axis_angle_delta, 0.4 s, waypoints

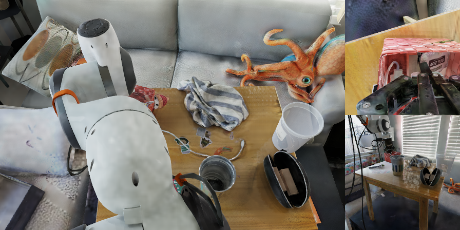R 599 304 63, 11 0 -99, 99 2 11, 1. Camera 143 24 800, 53 13 -84, 25 -97 1

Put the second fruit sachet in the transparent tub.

position: 0.0 -0.3 0.4; rotation: -0.60 -0.79 -0.12 0.8; gripper: 0.0
